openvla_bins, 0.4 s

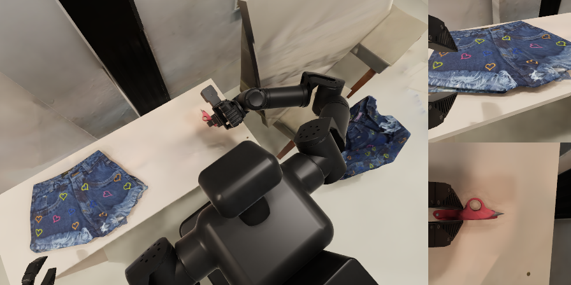R -5 -97 1079, -27 5 96, 76 -60 25, 16. L -576 422 828, -12 -46 88, 14 87 48, 60. Camera 1038, 0 -32 -95

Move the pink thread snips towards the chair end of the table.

120 120 129 133 132 127 4 128 128 128 128 128 128 142
